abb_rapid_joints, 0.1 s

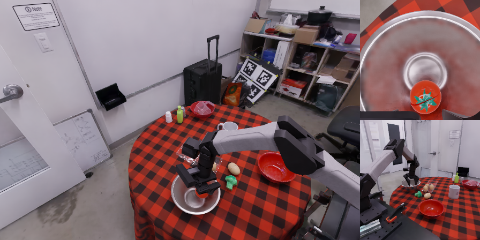R joints 17 154 122 -53 -15 -57, 472 154 66, 1 27 -96, 96 -25 -6, 70. Camera 227 494 761, 58 -51 -63, -69 -72 -5
MoveAbsJ [17.1,154.4,122.4,-52.7,-15.0,-56.9], vmax, fine, tool0;
g_MoveTo 69.7;

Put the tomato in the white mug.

MoveAbsJ [17.9,156.1,121.1,-46.4,-14.8,-55.6], vmax, fine, tool0;
g_MoveTo 69.3;
